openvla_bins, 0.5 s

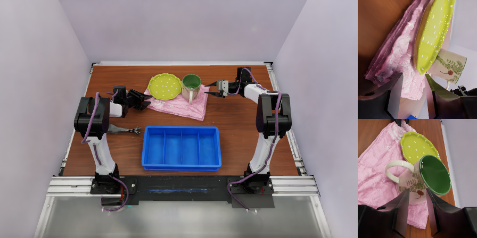R 141 -150 1025, -98 0 22, -3 -99 -14, 26. L -165 -108 1115, 49 -35 80, 28 -80 -53, 34. Camera 947, 0 -51 -86

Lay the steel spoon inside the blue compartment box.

108 117 136 128 122 118 77 140 119 139 128 128 128 101
